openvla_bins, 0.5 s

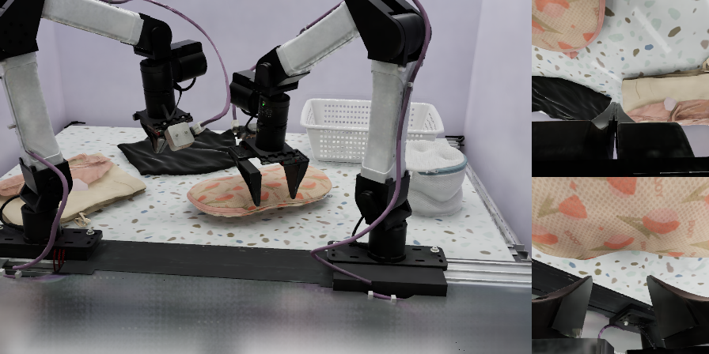R 14 37 1202, -10 87 49, 87 -16 46, 78. L -220 -58 1264, 4 87 49, -80 32 -51, 0. Camera 547, 1 -93 -37

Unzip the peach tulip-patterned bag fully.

144 122 137 131 195 152 189 128 128 128 128 128 128 0
